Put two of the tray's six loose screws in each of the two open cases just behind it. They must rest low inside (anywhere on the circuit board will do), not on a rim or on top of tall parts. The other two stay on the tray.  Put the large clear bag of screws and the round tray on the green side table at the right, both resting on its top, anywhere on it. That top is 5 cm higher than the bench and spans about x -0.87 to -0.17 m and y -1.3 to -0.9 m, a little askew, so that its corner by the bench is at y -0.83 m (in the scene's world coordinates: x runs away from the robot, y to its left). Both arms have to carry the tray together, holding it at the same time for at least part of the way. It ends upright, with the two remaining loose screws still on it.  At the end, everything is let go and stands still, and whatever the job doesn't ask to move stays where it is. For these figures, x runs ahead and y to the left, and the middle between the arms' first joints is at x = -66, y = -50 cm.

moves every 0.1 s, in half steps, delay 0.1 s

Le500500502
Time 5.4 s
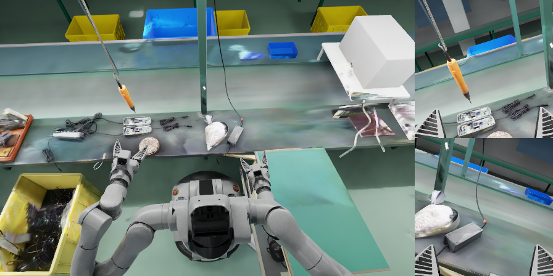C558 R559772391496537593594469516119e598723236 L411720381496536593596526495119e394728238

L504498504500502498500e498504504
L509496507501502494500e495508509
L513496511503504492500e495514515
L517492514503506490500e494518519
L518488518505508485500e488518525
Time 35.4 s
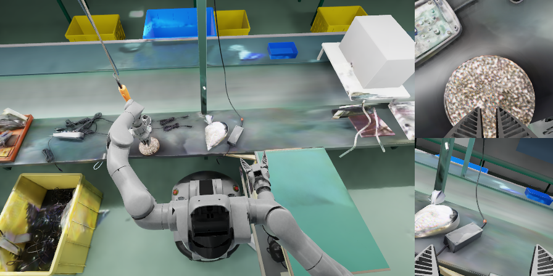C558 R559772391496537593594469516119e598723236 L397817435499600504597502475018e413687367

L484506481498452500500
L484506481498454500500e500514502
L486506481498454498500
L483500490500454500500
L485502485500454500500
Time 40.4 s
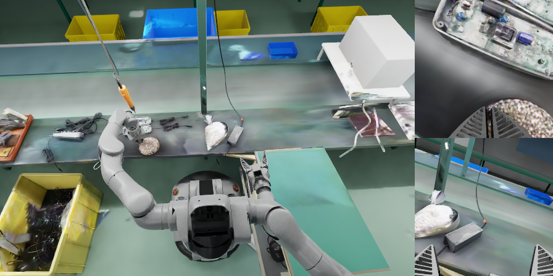C558 R559772391496537593594469516119e598723236 L384822443491598516582498557004e401694362

L502504498
L500486500
L498468504
L499458508500500498507
L499458508
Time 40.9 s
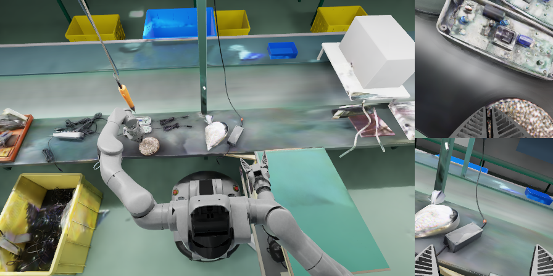C558 R559772391496537593594469516119e598723236 L383817444491598516582498557004e401692361

L500476504
L502490502
hold
hold
L504498500
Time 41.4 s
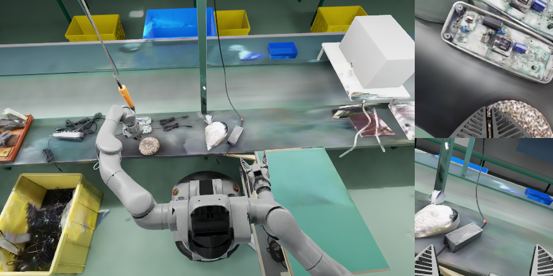C558 R559772391496537593594469516119e598723236 L383814444491598516582498557004e401690361

L504498500
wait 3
L503498514504506504500
L505494528509512505500
L505492554519524510500
L505490572525532514500
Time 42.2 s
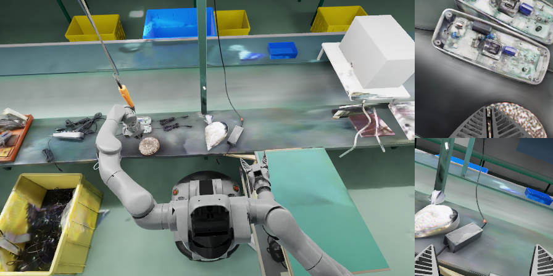C558 R559772391496537593594469516119e598723236 L384813450489597523587498549004e400690361

L512498587529536513500
L513508595532538515500
L513524573523528512500
L511538551513518507500
L505540528506508503500
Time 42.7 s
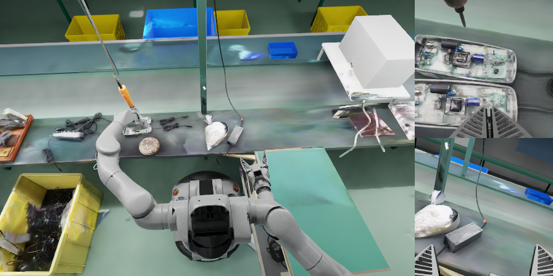C558 R559772391496537593594469516119e598723236 L387815470489588547597499524004e400691361

L501538512
L498524504500502502514
L498512500500502502510
L498504500
L498504500
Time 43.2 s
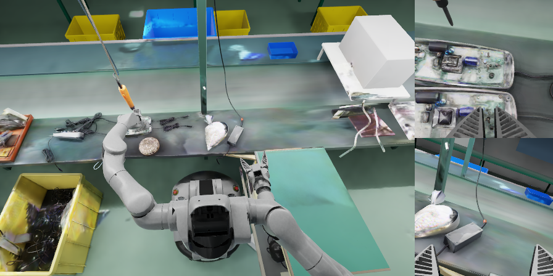C558 R559772391496537593594469516119e598723236 L387819472489587548597500523014e403695363

L498504498
L496504498
L499484492
L503464486
L502456480495520507506
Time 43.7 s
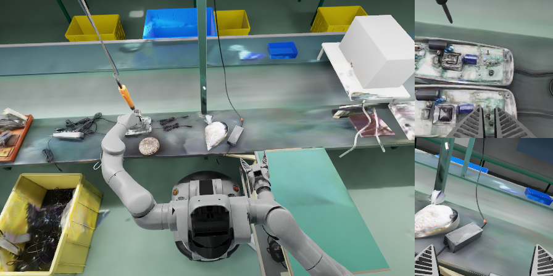C558 R559772391496537593594469516119e598723236 L388817470489587547598501522014e402693362

L503460474487538509506
L503476472483548514500
L502488478483552516500
L506496477481554514500
L506494479481554514500
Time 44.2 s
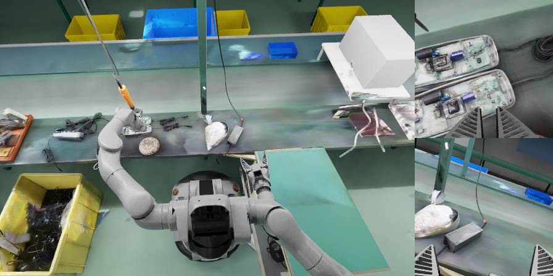C558 R559772391496537593594469516119e598723236 L388814462497593537597512478018e404687363

L504494482483554516500
L507492485485556515500
L509494485485556515500
L509494487483556514500
L509496485483556514500
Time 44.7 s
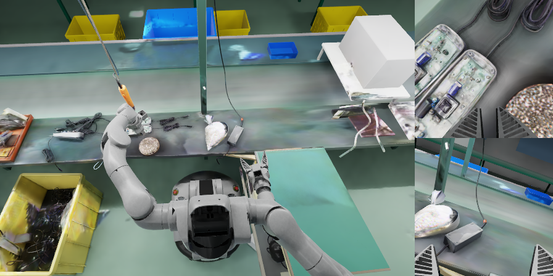C558 R559772391496537593594469516119e598723236 L387814455498598522571517432018e413687367

L508500483483556516500
L508502481483554514500
L507502485485552513500
L505508485485548513500
L507510485485546511500
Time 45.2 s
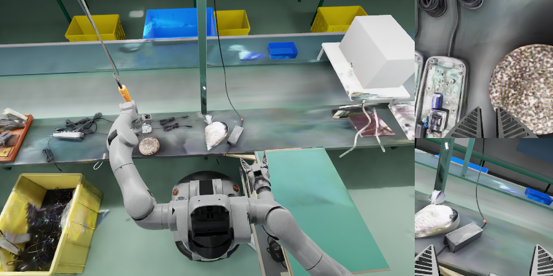C558 R559772391496537593594469516119e598723236 L387815450492599509529511405018e419690370

L507510485487544511500
L504510483487542511500
L505508487489532507500
L505506493492522505500
L502504496496510502500
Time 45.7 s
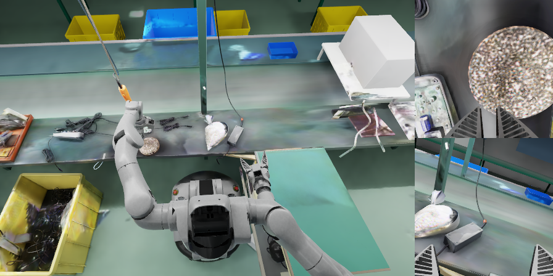C558 R559772391496537593594469516119e598723236 L387817447485599503498503400018e424694371

hold
hold
hold
hold
L506506497
L512512499
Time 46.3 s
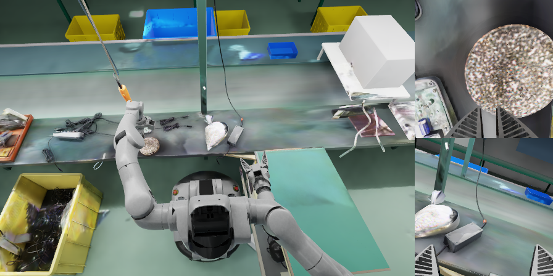C558 R559772391496537593594469516119e598723236 L388818446485599502496502400018e424695371

L512514501
L512514501
L510514501
L506512503
L504508504
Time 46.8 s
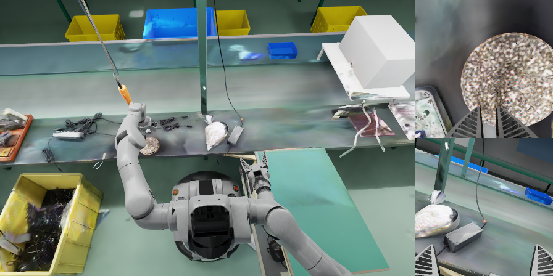C558 R559772391496537593594469516119e598723236 L390821446485599502496502400018e425696371

L504506502
L504506504502500500495
L504506504502500500495
L502502502500498500494
L503500506502498498495
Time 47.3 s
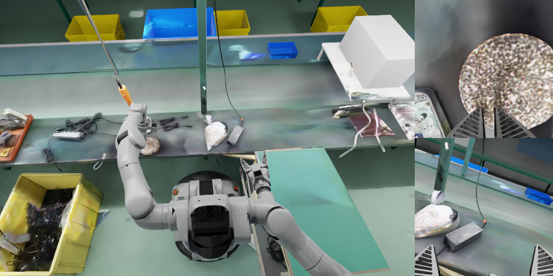C558 R559772391496537593594469516119e598723236 L390821446484599502496502400012e426697372

L504504502502500498495
L504504502502500498495
L505502506502500500495
L505502506
L503484510
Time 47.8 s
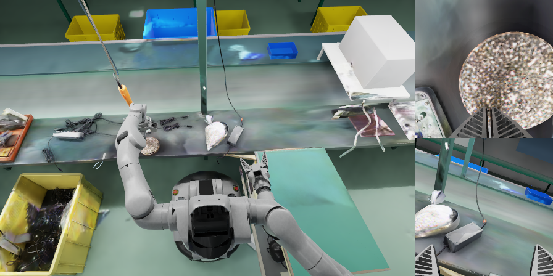C558 R559772391496537593594469516119e598723236 L390822445484599502496501400004e425696372

L501468512
L499458512500500498507
L499458508
L503476510e494482499
L505490506
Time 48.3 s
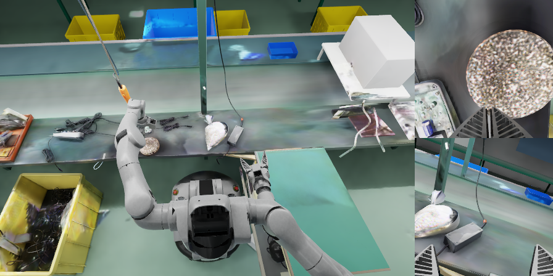C558 R559772391496537593594469516119e598723236 L391814448485599503495502400004e425694372

L494502497
L496502496
hold
hold
hold
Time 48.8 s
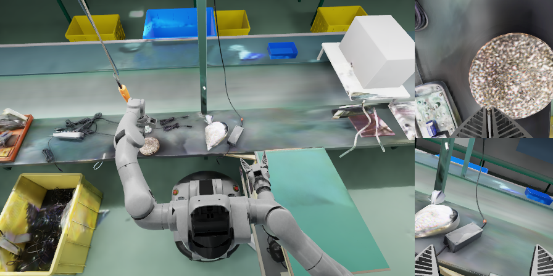C558 R559772391496537593594469516119e598723236 L390814447485599502496502400004e424693371

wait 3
L501498506504490498500
L499498510508482495500
L500496518513468491500
L500494522517456486500
L497494526519450484500
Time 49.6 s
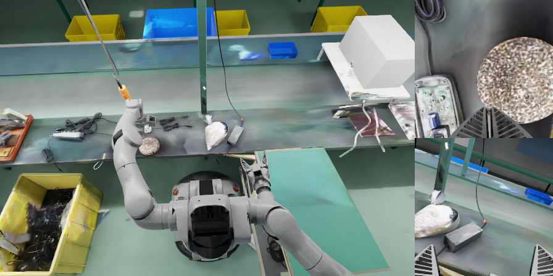C558 R559772391496537593594469516119e598723236 L390814450490599507517509402004e421691370

L495494527519446484500
L493494527521444484500
L492494525520444482500
L492494523518444482500
L490496523519444484500
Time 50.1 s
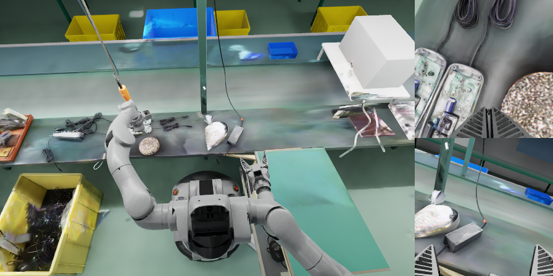C558 R559772391496537593594469516119e598723236 L390812458499597523564518425004e414687368

L490502523519444484500
L488504521516444482500
L488510519516444482500
L488516521517444484500
L488520517517444484500
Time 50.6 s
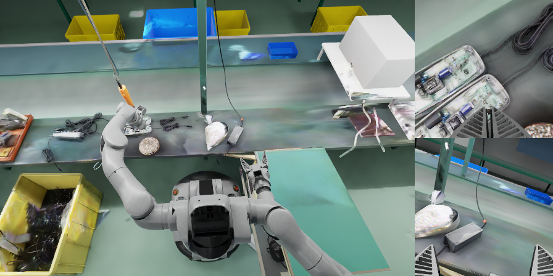C558 R559772391496537593594469516119e598723236 L389811467498592540594515469004e406687364

L488520517517446484500
L488522517517446484500
L490520523519446484500
L490526519513458487500
L491532515509470491500
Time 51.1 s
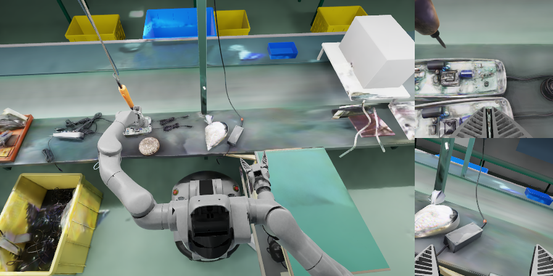C558 R559772391496537593594469516119e598723236 L387814473490586551599502516004e400693361

L495536513506484495500
L499540508
L501524506500498498514
L500510502500500500510
L500504500
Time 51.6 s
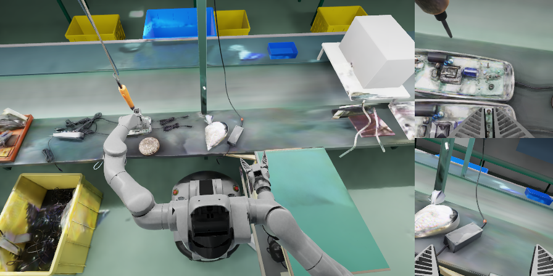C558 R559772391496537593594469516119e598723236 L387819476488585552597500523014e403698363

L500504498
L498504498
L498504498
L501484492
L503466486
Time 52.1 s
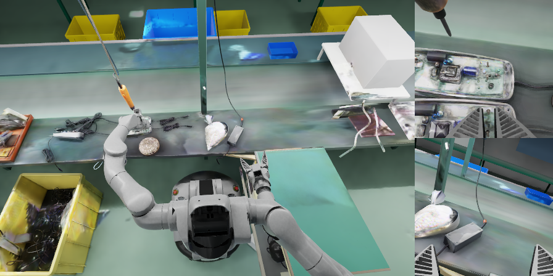C558 R559772391496537593594469516119e598723236 L388820475488585551598500522014e401697361

L496456460498504498517
L492458435494510499517
L486476435492510499509
L486488455494508499500
L494496476
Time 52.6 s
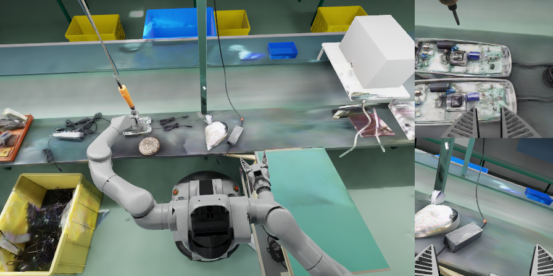C558 R559772391496537593594469516119e598723236 L386813463493587548599500515029e391690353

L497496492
hold
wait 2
R507504491498508502500
R514508483497516506500
R525512469495528511500
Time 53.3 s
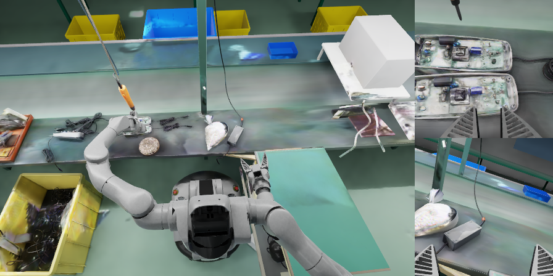C558 R560773389501538592595471511119e595724235 L386812462493587548599500515029e389689352

R534516461493540513500
R544518454491548515500
R548516451494552517500e397550470
R544514456493548515500e381544471
R546512459493546515500
